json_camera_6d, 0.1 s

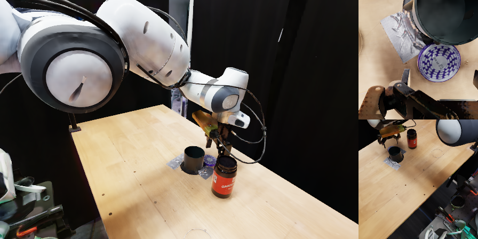R 138 144 723, -14 88 46, -32 -48 82, 84. Camera 487, 4 -89 -46
{"arm": {"position": [0.138, 0.144, 0.723], "rotation": [-0.938, 0.033, -0.346, -0.319, -0.482, 0.816], "gripper": 0.084}}

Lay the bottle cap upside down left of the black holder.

{"arm": {"position": [0.137, 0.152, 0.728], "rotation": [-0.948, 0.036, -0.316, -0.297, -0.455, 0.839], "gripper": 0.084}}
